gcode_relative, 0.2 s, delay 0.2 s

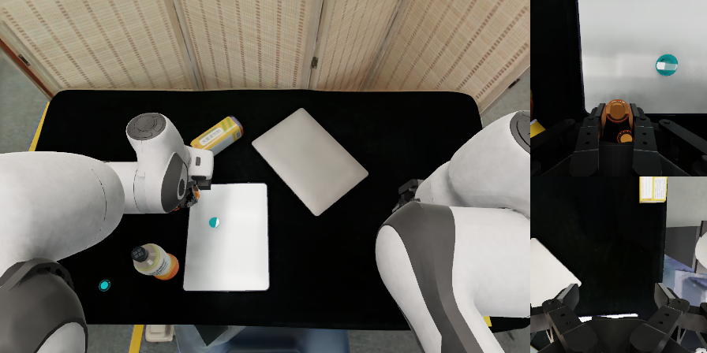R 325 -247 297, -1 1 -100, -100 1 1, 85. L 487 201 61, 0 -2 -100, -100 -4 0, 26. Camera 183 -19 852, 41 3 -91, 3 -100 -2

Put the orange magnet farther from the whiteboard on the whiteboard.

T2 G91 G1 X1.0 Y-3.7 Z-4.5 A0.1 B0.1 C0.2 S0.1
